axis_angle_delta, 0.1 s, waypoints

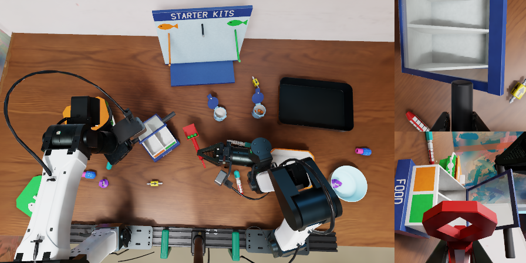R 269 -1 111, 8 99 -9, 9 8 99, 13. L 278 215 174, 16 -29 -94, -78 -62 7, 13. Camera 145 6 874, 25 1 -97, 3 -100 0

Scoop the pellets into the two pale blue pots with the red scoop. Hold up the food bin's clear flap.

right position: 2.2 -3.4 -0.7; rotation: -0.14 -0.13 -0.98 10.9; gripper: 0.0
left position: 0.0 0.0 0.0; rotation: 0.91 -0.09 -0.40 0.3; gripper: 0.8
